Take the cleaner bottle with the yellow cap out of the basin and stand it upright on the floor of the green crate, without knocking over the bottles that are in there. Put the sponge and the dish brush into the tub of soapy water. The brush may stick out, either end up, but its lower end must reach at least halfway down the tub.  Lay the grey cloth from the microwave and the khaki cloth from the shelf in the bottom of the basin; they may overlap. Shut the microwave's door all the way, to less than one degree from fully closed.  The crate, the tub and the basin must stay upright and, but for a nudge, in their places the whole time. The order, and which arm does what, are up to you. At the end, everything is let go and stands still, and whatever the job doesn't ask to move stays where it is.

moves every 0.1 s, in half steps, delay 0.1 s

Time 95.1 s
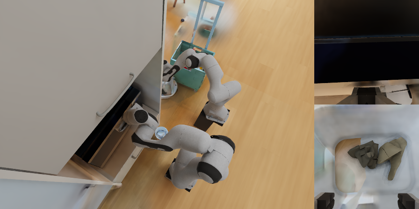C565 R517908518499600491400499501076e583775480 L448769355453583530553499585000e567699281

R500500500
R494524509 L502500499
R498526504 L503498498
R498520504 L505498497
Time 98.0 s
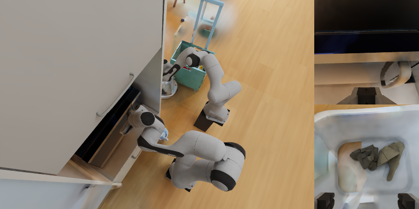C565 R517908518499600491400499502076e583772480 L460760346453584528552501585000e583706273

L567496452
L548506467
L535510477503504498500
L531512482502504496500
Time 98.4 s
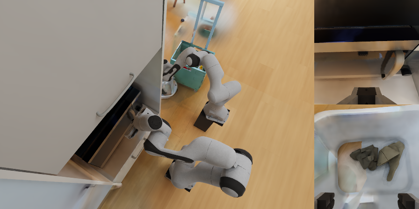C565 R517908518499600491400499502076e583772480 L465758341451583528551502586000e592712268

L531510485504506495500
L527506487504506500500
L521498489504504502500
L516494492
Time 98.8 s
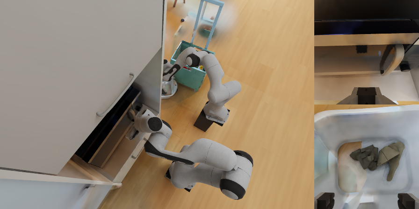C565 R517908518499600491400499502076e583772480 L467761340454584529553500585000e593714266

L508492495
L502494499
L497498502
L495500503
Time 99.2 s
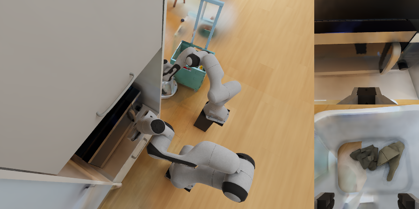C565 R517908518499600491400499502076e583772480 L469760339453583530553499585000e595716264

L493502504
L493502504
L493502504
L493502504
L493502504
L493502504
L493502504
L493502504
L493500504
L495498503
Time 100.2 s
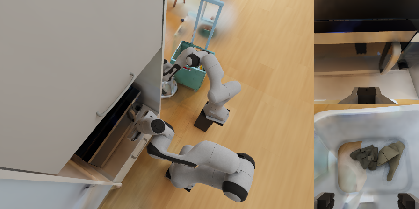C565 R517908518499600491400499502076e583772480 L469760339453583530553500585000e595716265

L495496503
L496494505
L498496504
hold
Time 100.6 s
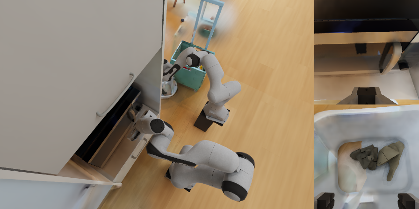C565 R517908518499600491400499502076e583772480 L468760340453583530553500585000e595715265

hold
hold
hold
hold
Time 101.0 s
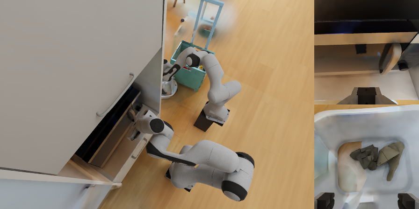C565 R517908518499600491400499502076e583772480 L468760340453583530553500585000e594715265

hold
hold
hold
hold
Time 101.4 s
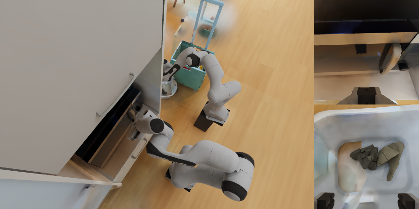C565 R517908518499600491400499502076e583772480 L468760340453583530553500585000e594715265

hold
hold
hold
hold
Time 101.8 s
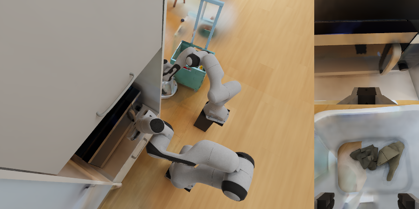C565 R517908518499600491400499502076e583772480 L468760340453583530553500585000e594715265

done
